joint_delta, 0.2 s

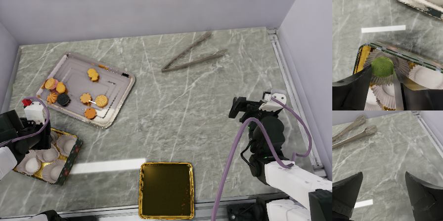R joints 3 77 12 54 13 7, 344 -317 118, 97 -16 -18, -18 -98 -8, 83. L joints 18 85 36 -7 5 24, 301 402 35, 56 9 -82, -8 -98 -16, 42. Camera 47 -30 790, 39 -1 -92, -7 -100 -2

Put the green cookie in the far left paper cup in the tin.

L500512513499503504458
